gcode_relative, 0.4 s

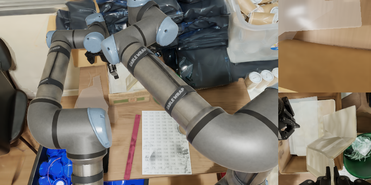R 596 -198 246, -7 1 -100, -19 -98 0, 9. L 684 -99 53, -39 -12 -91, 92 -13 -38, 0. Camera 75 -41 996, 46 -13 -88, -28 -96 0

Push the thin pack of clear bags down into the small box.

T1 G91 G1 X0.9 Y-0.1 Z7.2 A0.1 B0.9 C0.0 S0.4
